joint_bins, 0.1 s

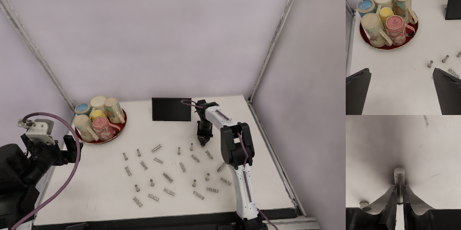R joints 11 134 110 -62 3 24, 428 -213 14, 8 -3 -100, -22 -98 1, 10. L joints 7 42 66 -38 11 5, 248 310 344, 96 -7 -29, -9 -100 -4, 87. Camera -105 -46 859, 66 -1 -75, -5 -100 -3

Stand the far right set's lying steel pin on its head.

125 121 121 126 128 134 0 128 128 128 128 128 128 255
